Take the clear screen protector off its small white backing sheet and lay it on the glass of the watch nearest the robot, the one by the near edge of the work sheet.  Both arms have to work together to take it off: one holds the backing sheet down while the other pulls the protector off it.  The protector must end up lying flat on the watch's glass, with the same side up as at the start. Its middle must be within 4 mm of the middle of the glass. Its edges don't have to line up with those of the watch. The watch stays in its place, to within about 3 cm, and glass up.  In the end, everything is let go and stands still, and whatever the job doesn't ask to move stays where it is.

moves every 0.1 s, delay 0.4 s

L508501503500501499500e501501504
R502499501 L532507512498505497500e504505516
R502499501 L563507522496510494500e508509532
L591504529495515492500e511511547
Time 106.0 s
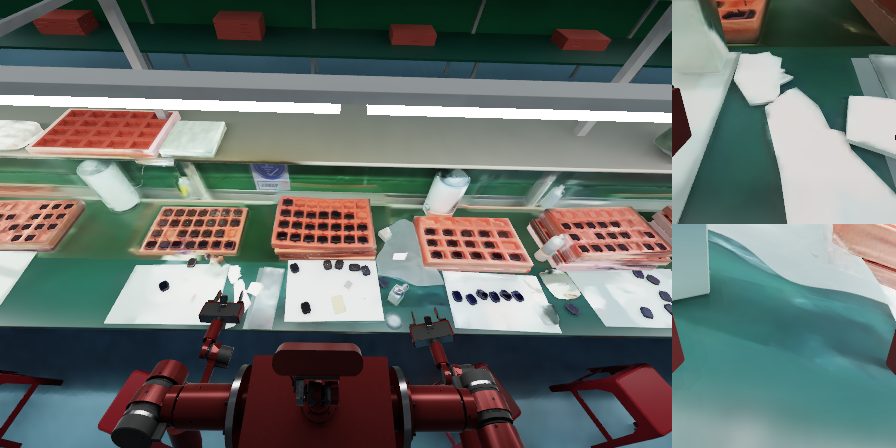C552 R603804368502539592596473509092e619782224 L390801390502537593600501497092e385794245

L613499529495519493500e514510557
L628492522496522495500e516506564
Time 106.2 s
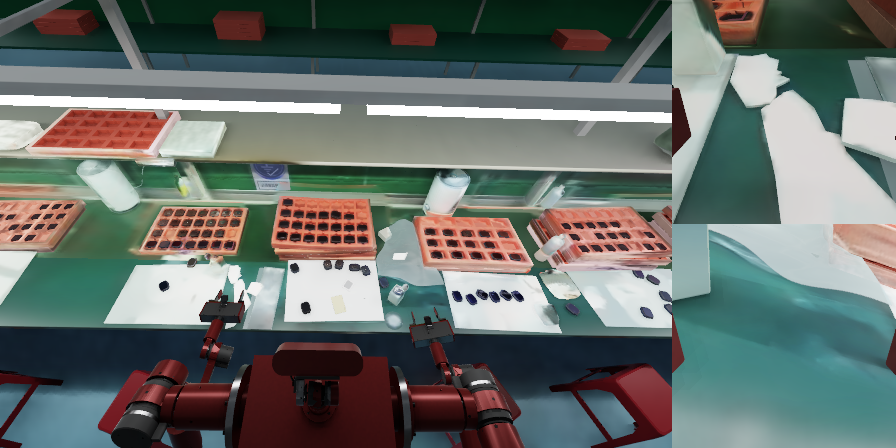C552 R603804368502539592596473509092e619782224 L393801391504538593600499496092e385794247

L633485511496525498500e517501568
L628481499497526503500e518496570
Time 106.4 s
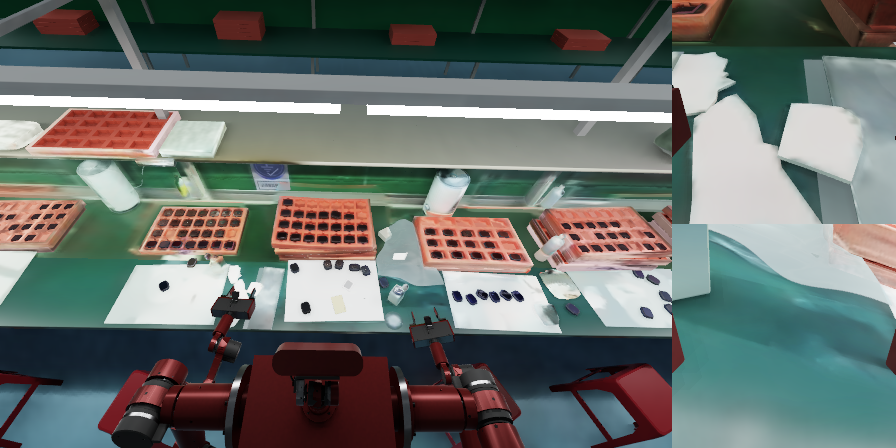C552 R603804368502539592596473509092e619782224 L408803396514540590599494487092e387796255

L615480488499524506500e519491566
L597484481501522509500e517488559
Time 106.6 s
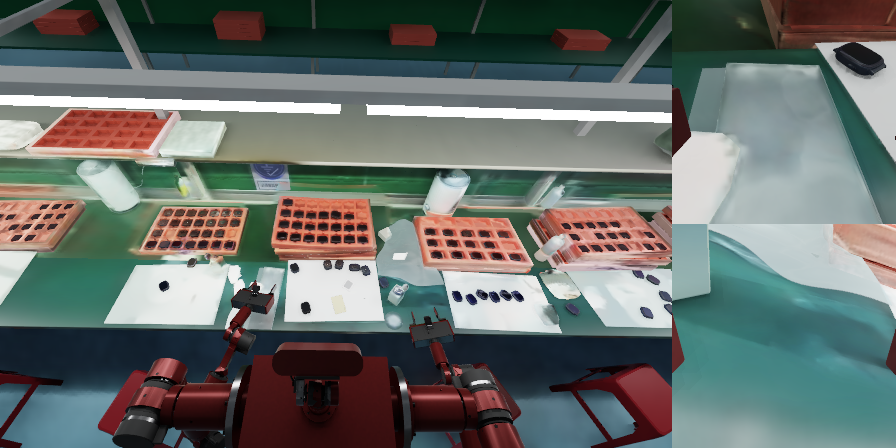C552 R603804368502539592596473509092e619782224 L433802401529543586596489473092e390798267

L576489479501518510500e515486550
L552493482502513509500e512488537
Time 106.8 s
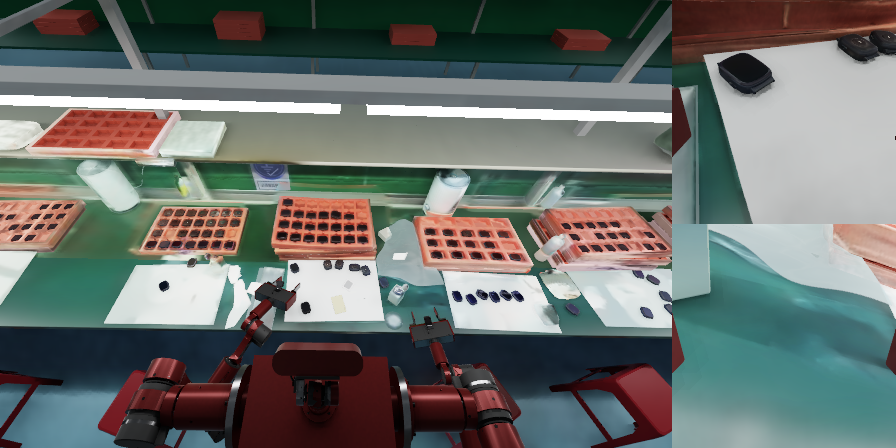C552 R603804368502539592596473509092e619782224 L461799402545545577589487456092e394798282

L529496489502508506500e508492521
L511499496501503502500e504497508
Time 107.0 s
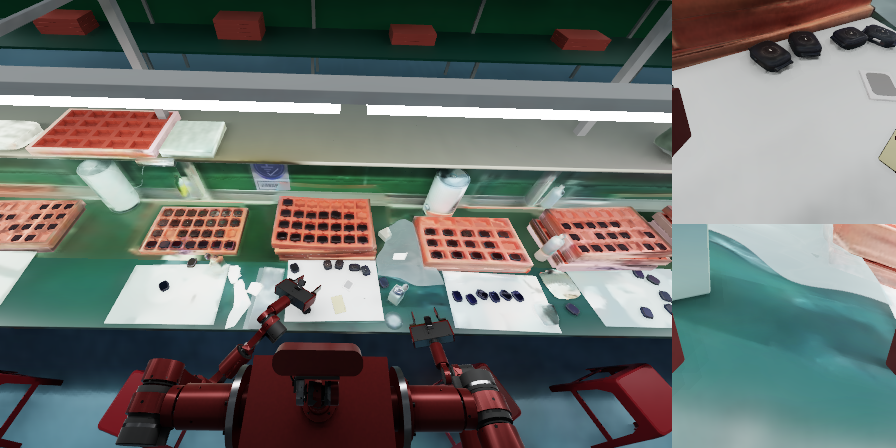C552 R603804368502539592596473509092e619782224 L484796398555548568580491441092e397796295

L503500499
L502502499
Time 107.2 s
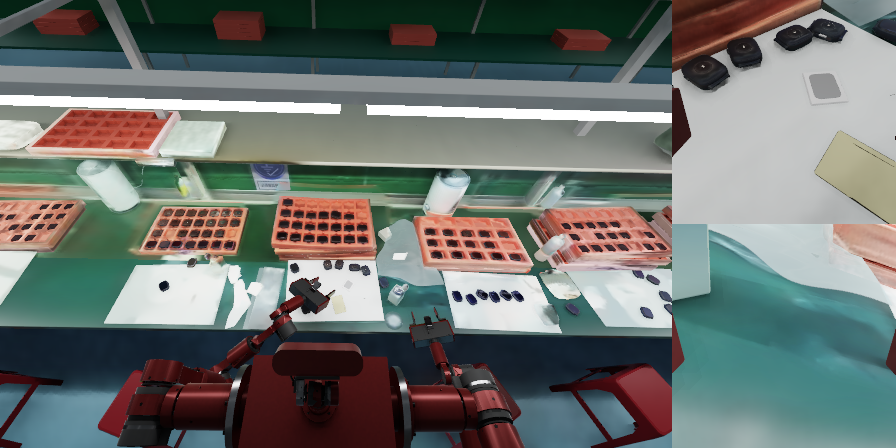C552 R603804368502539592596473509092e619782224 L498793394560551562573497432092e400794304

L502502500
hold
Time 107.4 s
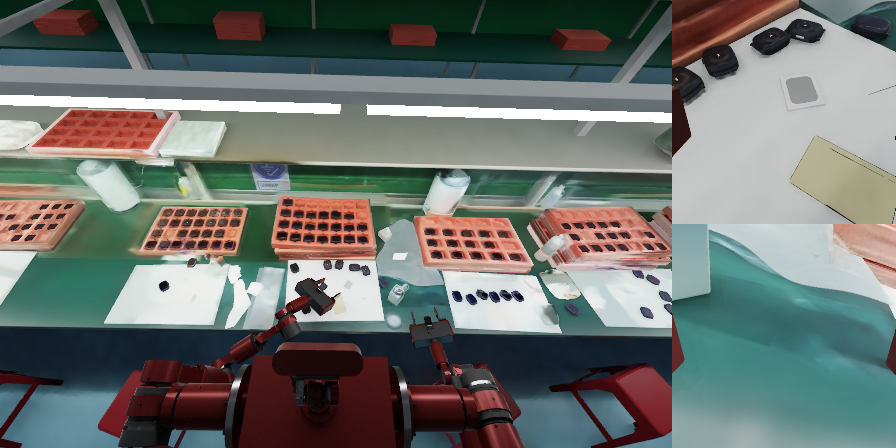C552 R603804368502539592596473509092e619782224 L502793392561553560570500429092e401792308

hold
hold
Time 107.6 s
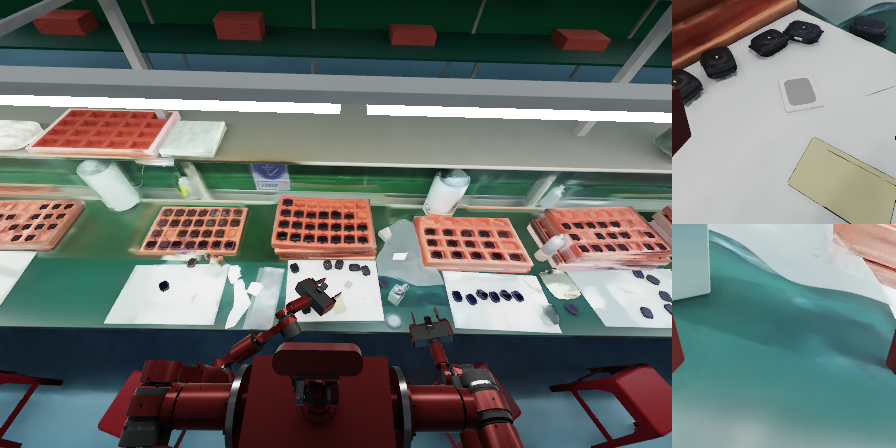C552 R603804368502539592596473509092e619782224 L503793392561552559570500428092e402792308

hold
hold
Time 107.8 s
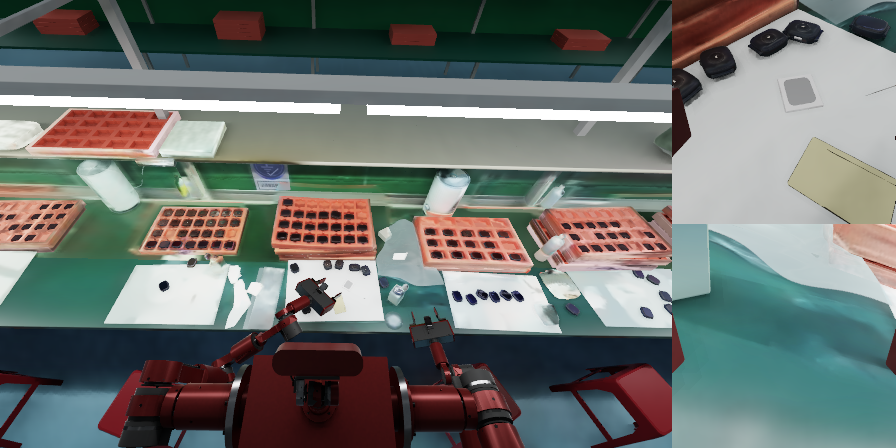C552 R603804368502539592596473509092e619782224 L503793392561553559570500428092e402792308

R502500503500501500500e498502503
R508499511499504501500e492508511
R516497521499508502500e485515523
R523495530499512504500e478521535
R528494536498516506500e471524547
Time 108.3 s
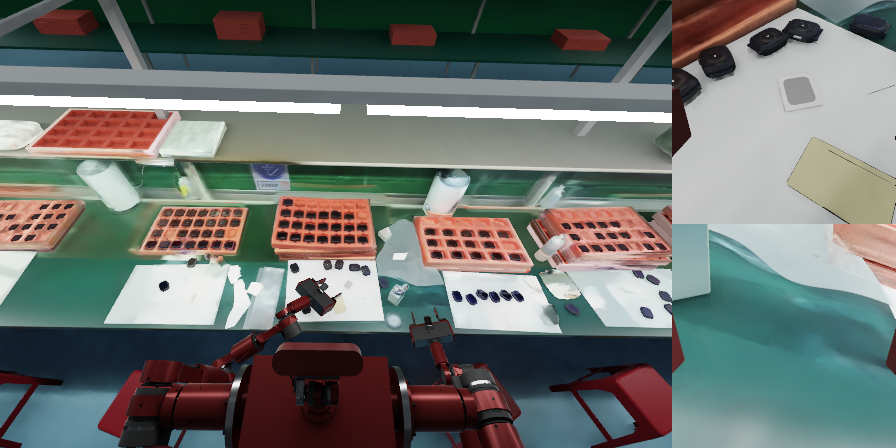C552 R603804368502539592596473509092e619783224 L503793392561553559570500428092e402792308

R530491540497518508500e466524558
R529489541497520511500e461520567
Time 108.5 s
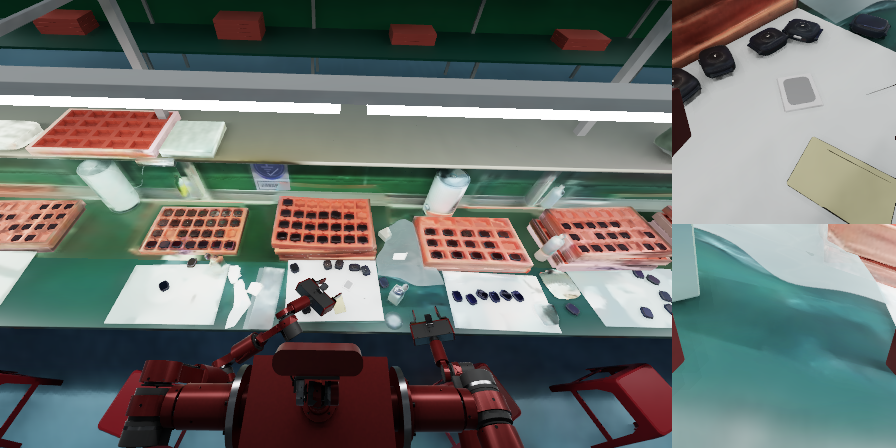C552 R605803371505540592596474506092e617785227 L503793392561553559570500428092e402792308

R525488539497522515500e458514574
R517487535496522518500e456507579
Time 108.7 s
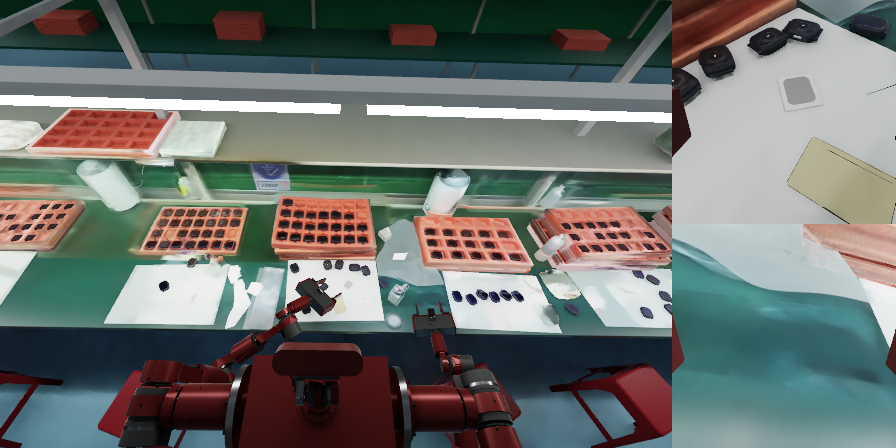C552 R611803378513541590597477496092e612789236 L503793392561553559570500428092e402792308

R507485531495521520500e454498582
R495484528494519523500e454488581
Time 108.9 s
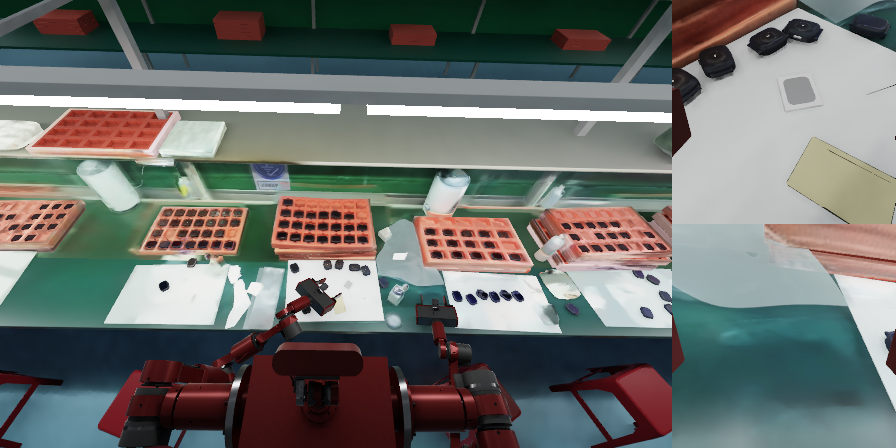C552 R617801386523545586597483483092e605794248 L503793392561553559570500428092e402792308

R483483524494517525500e455480578
R473482520494514525500e457473570
